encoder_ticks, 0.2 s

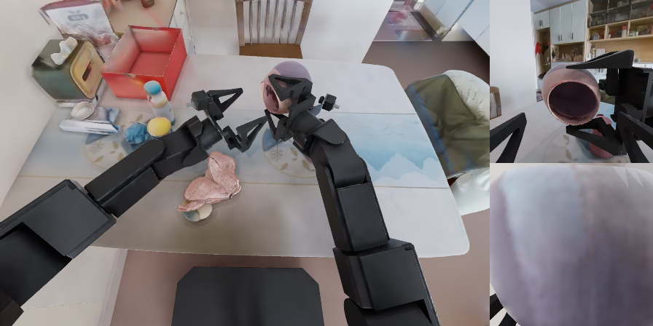R joints -9 1 13 -101 -93 -19 24, 596 -35 223, 80 60 0, 0 -1 -100, 96. L joints 25 -27 -47 86 36 -19 17, 569 14 220, 52 -82 23, -85 -53 2, 98. Torso joints 53. Base. Camera 218 24 573, 50 0 -86, 1 -100 1
1950,2063,2192,897,992,1828,2318,96,2329,1742,1515,3031,2454,1829,2237,98,53,0,0,2048

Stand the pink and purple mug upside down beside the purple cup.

1947,2073,2192,905,992,1838,2323,85,2311,1687,1529,3094,2479,1829,2193,100,53,0,0,2048
